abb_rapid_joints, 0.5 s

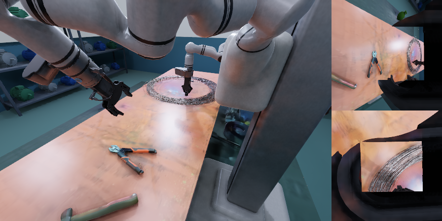R joints 25 100 -91 -81 -142 -100 129, 307 -304 31, -1 2 -100, 90 -43 -2, 0. L joints -39 -61 86 35 83 114 -165, 324 330 259, 0 -62 -78, 1 -78 62, 62. Camera 29 631 472, 37 -77 -52, -90 -43 0
T_ROB_R: MoveAbsJ [25.0,100.3,-90.9,-80.6,-141.6,-99.7,128.5], vmax, fine, tool0;
T_ROB_R: g_MoveTo 0.0;
T_ROB_L: MoveAbsJ [-39.1,-61.1,86.1,35.0,83.0,114.5,-165.3], vmax, fine, tool0;
T_ROB_L: g_MoveTo 61.7;

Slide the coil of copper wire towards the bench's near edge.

T_ROB_R: MoveAbsJ [23.0,103.7,-93.6,-80.5,-144.4,-96.5,129.7], vmax, fine, tool0;
T_ROB_L: g_MoveTo 62.0;
